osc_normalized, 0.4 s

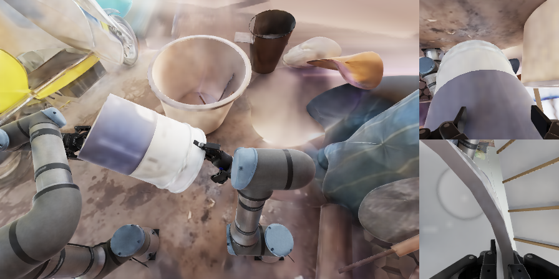R 319 25 427, 24 77 60, -5 -60 80, 8. L 340 424 406, 16 -93 -32, 98 13 13, 88. Camera -88 -49 1058, 56 2 -83, 0 -100 -2

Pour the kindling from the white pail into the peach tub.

[0.030, 0.123, -0.252, -0.127, 0.004, 0.010, 1.00, 0.008, 0.108, -0.448, -0.131, 0.070, -0.052, -1.00]
